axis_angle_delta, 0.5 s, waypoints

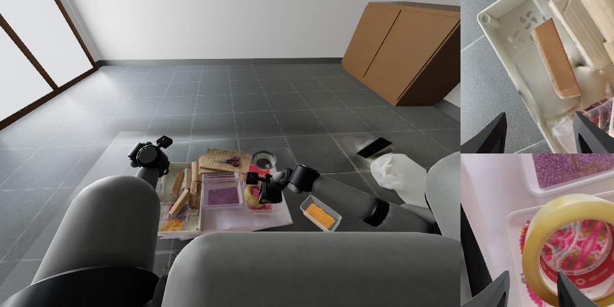R 385 -58 304, 1 37 -93, 99 -16 -5, 36. L 469 348 383, 36 -2 -93, -42 -90 -14, 49. Base. Camera 64 59 894, 69 1 -72, 1 -100 -1

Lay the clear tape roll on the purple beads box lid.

right position: -0.3 1.5 -3.1; rotation: 0.38 0.91 -0.12 0.6; gripper: 3.4
left position: 0.0 0.0 0.0; rotation: 0.83 -0.53 -0.20 0.1; gripper: 5.0
base: 0.0 0.0 0.0
